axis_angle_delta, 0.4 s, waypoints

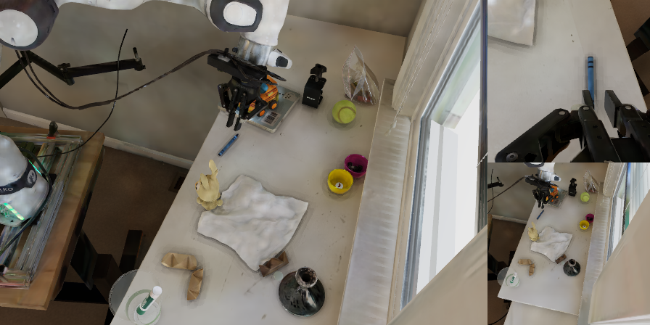R 598 95 63, -25 -41 -88, -86 51 1, 20. Camera 656 -590 822, -3 60 -80, 100 5 0

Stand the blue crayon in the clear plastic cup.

position: -0.1 -0.1 -4.4; rotation: 0.52 -0.38 -0.77 0.5; gripper: 2.6
